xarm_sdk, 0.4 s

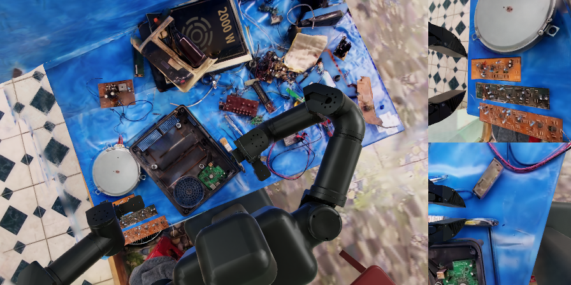R 249 -172 22, -1 8 -100, -10 99 8, 19. L 290 375 111, 3 27 -96, -99 13 1, 58. Camera 245 -57 1401, 7 -4 -100, -49 -87 0
right.set_servo_cartesian([248.8, -171.8, 21.8, 175.2, -0.2, -174.3])
right.set_gripper_position(172)
left.set_servo_cartesian([290.4, 374.6, 110.9, 179.5, 16.0, -97.4])
left.set_gripper_position(526)

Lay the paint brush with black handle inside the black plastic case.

right.set_servo_cartesian([204.9, -181.4, 35.8, 178.2, 0.2, -173.0])
right.set_gripper_position(166)
left.set_servo_cartesian([290.5, 374.7, 110.9, 179.5, 16.0, -97.3])
left.set_gripper_position(520)
